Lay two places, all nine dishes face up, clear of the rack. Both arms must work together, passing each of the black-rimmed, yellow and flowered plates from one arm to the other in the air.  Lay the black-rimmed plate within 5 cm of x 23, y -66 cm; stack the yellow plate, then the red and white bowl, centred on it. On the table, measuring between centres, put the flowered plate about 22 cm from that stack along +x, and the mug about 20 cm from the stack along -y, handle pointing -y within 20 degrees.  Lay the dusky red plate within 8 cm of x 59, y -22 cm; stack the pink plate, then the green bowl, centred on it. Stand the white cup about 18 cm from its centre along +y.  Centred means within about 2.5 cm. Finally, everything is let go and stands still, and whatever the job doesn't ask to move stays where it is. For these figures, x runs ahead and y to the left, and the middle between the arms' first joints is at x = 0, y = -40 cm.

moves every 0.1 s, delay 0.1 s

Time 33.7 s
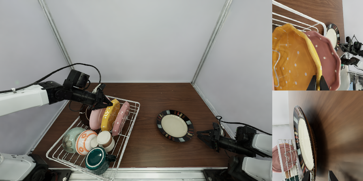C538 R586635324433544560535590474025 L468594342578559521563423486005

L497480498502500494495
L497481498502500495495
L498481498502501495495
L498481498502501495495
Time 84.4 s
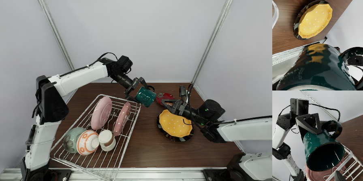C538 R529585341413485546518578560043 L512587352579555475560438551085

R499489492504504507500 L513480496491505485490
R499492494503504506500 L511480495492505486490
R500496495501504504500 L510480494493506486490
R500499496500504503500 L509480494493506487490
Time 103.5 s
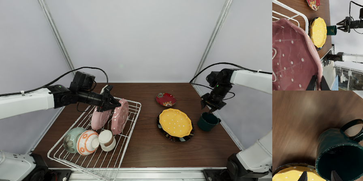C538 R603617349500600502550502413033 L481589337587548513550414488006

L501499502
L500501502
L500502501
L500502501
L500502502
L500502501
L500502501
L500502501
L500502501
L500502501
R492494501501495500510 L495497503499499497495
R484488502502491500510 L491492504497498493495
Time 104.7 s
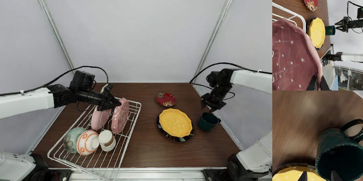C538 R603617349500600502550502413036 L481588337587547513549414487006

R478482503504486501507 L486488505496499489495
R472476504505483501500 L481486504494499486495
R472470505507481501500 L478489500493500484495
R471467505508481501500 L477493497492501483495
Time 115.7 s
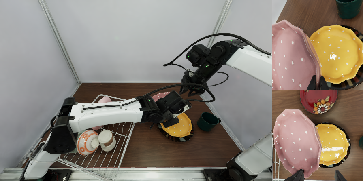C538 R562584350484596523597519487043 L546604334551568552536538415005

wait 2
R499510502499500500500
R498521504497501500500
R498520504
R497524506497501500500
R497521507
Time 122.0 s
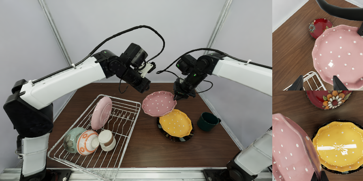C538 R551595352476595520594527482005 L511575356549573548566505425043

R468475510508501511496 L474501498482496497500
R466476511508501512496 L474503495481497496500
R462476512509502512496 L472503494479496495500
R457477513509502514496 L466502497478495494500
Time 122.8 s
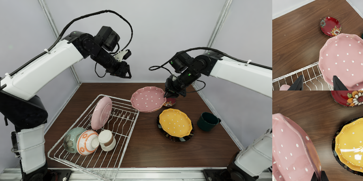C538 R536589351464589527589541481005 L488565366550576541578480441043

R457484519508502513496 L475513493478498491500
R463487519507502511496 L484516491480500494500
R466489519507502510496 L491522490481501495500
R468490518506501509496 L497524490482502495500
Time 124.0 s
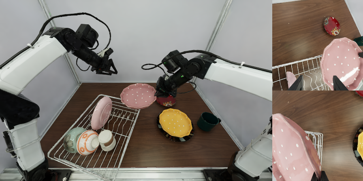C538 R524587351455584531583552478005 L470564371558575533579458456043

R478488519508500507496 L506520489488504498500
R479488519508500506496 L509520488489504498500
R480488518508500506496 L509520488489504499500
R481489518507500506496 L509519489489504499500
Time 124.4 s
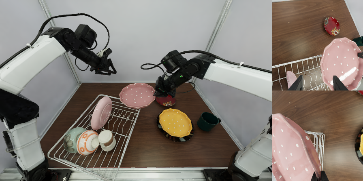C538 R523587351455583531582553478005 L469564371558575532579457457043

R482489517507500505496 L509516490490504498500
R487490514506500504496 L508516491491504499500
R492492510505500503496 L506516494492503499500
R497494505503500502496 L504514497494502500500
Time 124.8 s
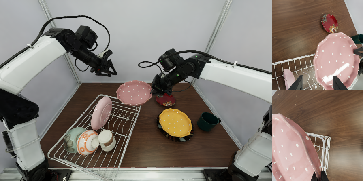C538 R518585355452581534580556481005 L470565369560575527577453457043

R500497502 L503512500496501501500
L502508502
L501505502
L500502501
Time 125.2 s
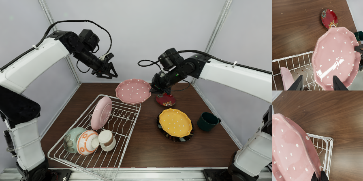C538 R517584356450579536579558482005 L471569368560577522577451459043

L500498501
L500498501
L500498501
L500498501
L500498501
L500498500
L500498501
L500498501
L500498501
L498503495501497497500
L497509490500495493500
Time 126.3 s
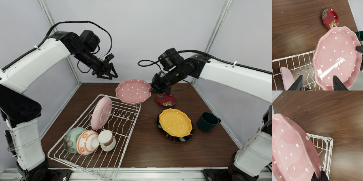C538 R518584356451579536579558482005 L471569368560577522577452459043

L495513485500493490500
L497502486504492487500
L505491496507494487500
L511490504507496489500
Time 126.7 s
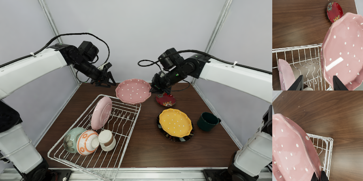C538 R518584356451579536579558482005 L468578362561576523578447468043

L519496511506498492500
L521507510503500494500
L518509508502500496500
L515512509
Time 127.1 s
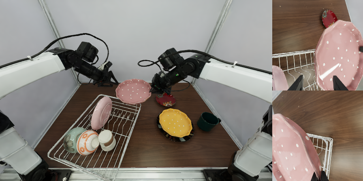C538 R518584356451579536580558481005 L473577364565571528576444466043

L513514509
L512514508
L510513507
L508512507
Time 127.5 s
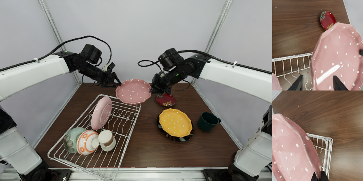C538 R518584356451580535580558481005 L476580365566570528575444465043

L507512507
L508513507
L508513506
L506512504499500500470
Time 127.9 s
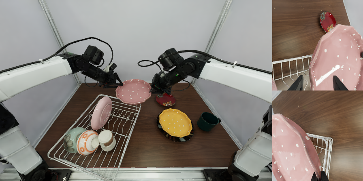C538 R518584356451580535580558481005 L478581366566570528575444465043

L503509503499500500470
L501507503499500500480
L504503501
L504503501
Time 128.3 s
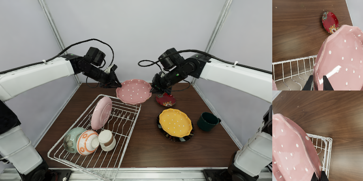C538 R518584356451580536580557481005 L478583367564571529576445466013

L504503501
L504502500500501498486
R498499501 L503501500500501498486
R498499501 L504498499501501498494
R497498501 L504497498
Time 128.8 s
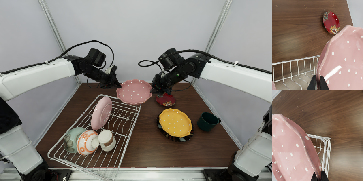C538 R519585355452580536580557481005 L478584368564571529576444468005

R497498501 L504497498
R497498501 L503497498
R496498501 L503496498
R496498500 L503496498
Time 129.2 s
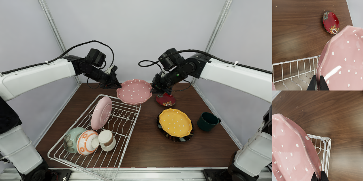C538 R519585356452580536580556481005 L478585368565571529576444468005

R496498500 L503497498
R496498500 L503497498
R497498501 L502497498
R497498500 L502497498
R497499500 L502497498
R497499500 L502497498
R497499500 L502497498
R497498500 L502497498
R497499500 L502497498
R497499500 L502497498
R497499500 L502497498
R497499500501499502527 L502497498
R497499500501499502527 L502497498
R498499501501500501523 L501497497
R506505502501503496500 L500499497
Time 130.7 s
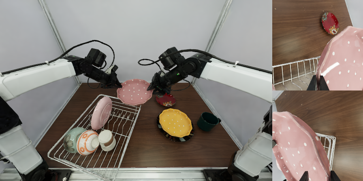C538 R516583355447578534578560483031 L479584368565570530575445465004

R506506503501503496500 L499499497
R506506503501503496500 L499499497
R506506503501502496500 L499499497
R510499500501502496500 L499499497
R514493497500502496500 L499499497
R518488492498499495500 L499499497
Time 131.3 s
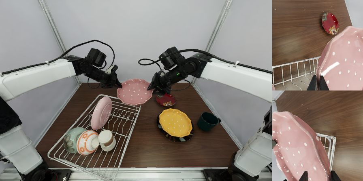C538 R517583355447578535578560483031 L479584368565570530576444465004

R523484488496496493500 L499499497
R523492488492491491500 L498501499
R521505489488486489500 L496504501
R519519492486486489513 L488514516497494503496
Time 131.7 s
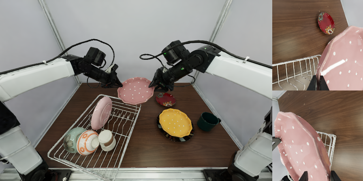C538 R519573353446577533579561488031 L480582366568568528573441465004

R516534493484487487513 L481521529495489503496
R516549487481490485509 L474524543494484501496
R519558483477492482500 L470522556495480498496
R522559481476493481500 L466515562497477496496
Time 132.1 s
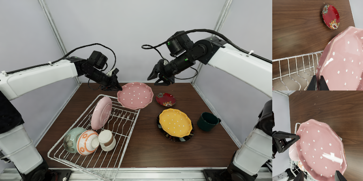C538 R517569356440574531577564499043 L478589367564573523576443470004

R524556481476494481500 L465510563498476494496
R526555481476495481500 L468505562499477493496
R526554480476495482500 L469503561501477493496
R526553480476495482500 L468503561501478493496
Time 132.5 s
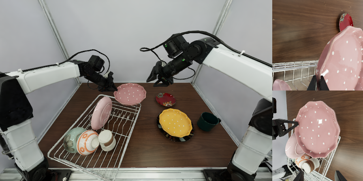C538 R516572357440576526579562502043 L469598377559576525580441488004

R526554479475495482500 L466500562503478492496
R526553479475495482500 L465498563504478492496
R526553478475495482500 L464498563506479493496
R526552478475495482500 L464499563507479494496
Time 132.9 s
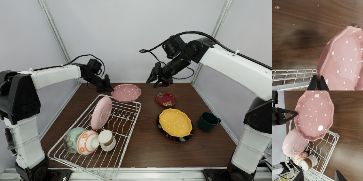C538 R516574357440577521579561504043 L460606386556578528580441505004

R526551477475495483500 L465499561508480495496
R526549477476497483500 L465502561510481496496
R526547477476498483500 L462507561511482499496
R526545477477499484500 L459512560511482501496
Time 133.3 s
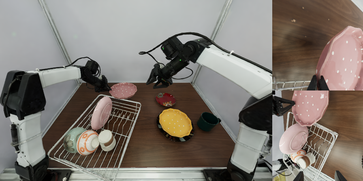C538 R517575357441579517580559506043 L454611394555577533577438515004

R526544478477500484500 L456519560512482504496
R526545478477500484500 L455519557513483505496
R525543478478500484500 L459511555515485504496
R522534476481500486500 L465502550516487503496
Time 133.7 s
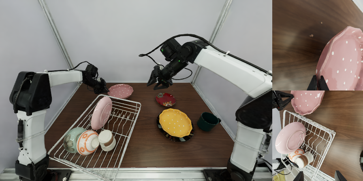C538 R518580358443581512582557503043 L446621402548579538578442522004

R520522474485500489500 L468500545515488503496
R517511474488500491500 L470500541514489503496
R516508477490500493500 L471501538513489503496
R513504480492500494500 L471501536512489503496
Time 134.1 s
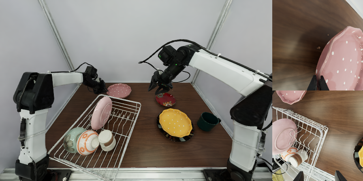C538 R520586356449586505586551499043 L443625408544578544579443522004

R510502484494500496500 L471499535512489502496
R508500488496500497500 L471497535512490502496
R505498492497500498500 L471495535512490502496
R503495495 L471495535512490502496
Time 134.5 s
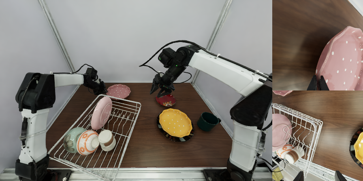C538 R523588352453588500588547496043 L441628409542579545580445522004

R501494498 L472495534512490502496
R499493500 L473492532511490501496
R498493502503500502500 L475490531511490501496
R498493503503500502500 L476489529511490500496
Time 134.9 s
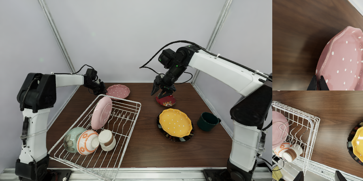C538 R524588350454589497589545494043 L440630410540579546581445522004

R498493503503500502500 L476489529511491500496
R497495503 L476489529510491500496
R498498503 L478489527510491500496
R498500502 L484489523509493500496
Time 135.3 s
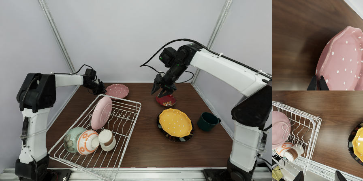C538 R524586351453588499588547495043 L436630413538578549581446524004

R498501502 L494487518508496499496
R499501502 L504487513506499499496
L507489508504501498496
L508492504503501499496
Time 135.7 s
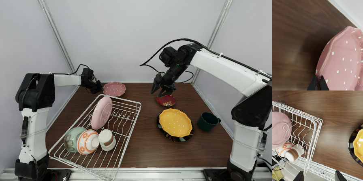C538 R524586351453588500588547496043 L431629417534576556579445526004

L507493503
L506495501
R500502499 L504496500
R500502499 L501497500
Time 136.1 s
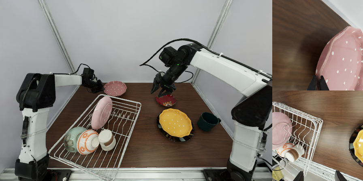C538 R523586351452588500588548496043 L433628418535575557579444525004

R500502499 L499497500
R501502499 L499497501
R501502499 L499497500
R501502499 L499497500
hold
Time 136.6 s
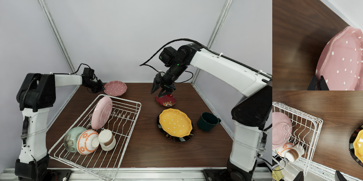C538 R523586351452588500588548496043 L433628418535574557579444524004

hold
hold
hold
hold
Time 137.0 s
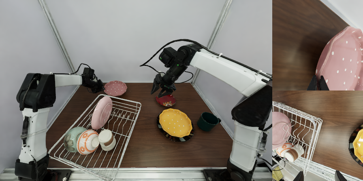C538 R524587351453588500588547496043 L433628418535574557579444524004

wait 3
L499508499498500498496
L498518499496500496496
L498523498495500495496
L498529498494499494496
L497533497493499495496
L498534496493499495496
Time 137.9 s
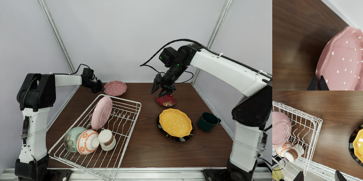C538 R524586351453588500588547496043 L433629418537574556577442525004

L499530495493500496514
L501525495494500497508
L501522495495500498506
L499526491493500501500
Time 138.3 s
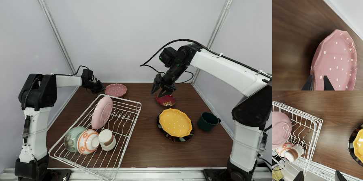C538 R524586351453588500588547496043 L433628421542569559573436523012

L496534486490499503500
L494539482487499505500
L493540482487499505500
L493539482487499505512
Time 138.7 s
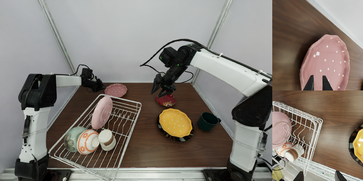C538 R524586351453588500588547496043 L433627422543567560572435521012

L494536483488499504512
L495528486491499504508
L497516490494500503500
L498505495
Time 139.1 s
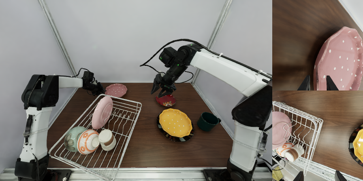C538 R524586351453588500588547496043 L432636418540574553574439529023

hold
L497490496
L494482492
L490472484502501499500
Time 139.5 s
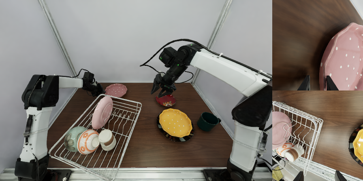C538 R524586351453588500588547496043 L431638416539577551575441530023

L488458478503502499500
L487446469503503498500
L488436466505504498500
L493432458506507497508
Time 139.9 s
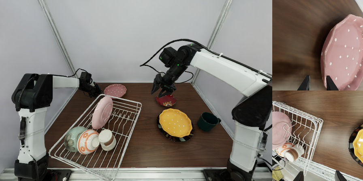C538 R524586351453588500588547496043 L429633409539578549576443530023

L499432452507510496508
L505435445507512494506
L508439441507512493500
L510448445507511492500
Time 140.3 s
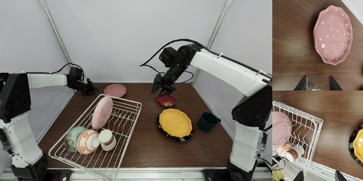C538 R524586351453588500588547496043 L427615392545575549577440521031

L512455450507511492500
L513461455507511492500
L510472469505508493500
L512473468505508492500
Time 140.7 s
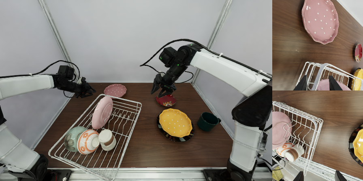C538 R524586351453588500588547496043 L430605378552570548576436512031

L513471467506508491500
L516469459507510490500
L513470468507508492500
L516469468508509491500
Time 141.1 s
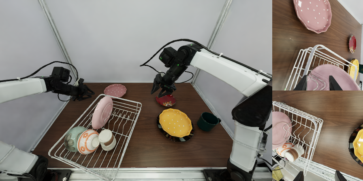C538 R524586351453588500588547496043 L432600369559566548573431505031

L517473466507510490500
L520476458507511489500
L517476467507509490500
L519474465508511489500
